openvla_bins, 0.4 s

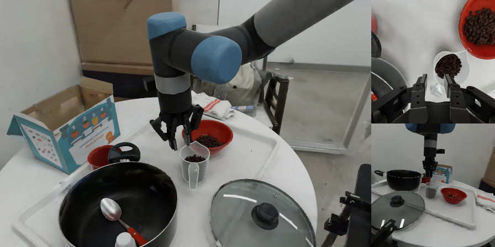R -13 44 669, 8 81 58, 89 -32 31, 29. Camera 544, 0 -84 -55

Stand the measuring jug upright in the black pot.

130 142 138 128 127 127 87
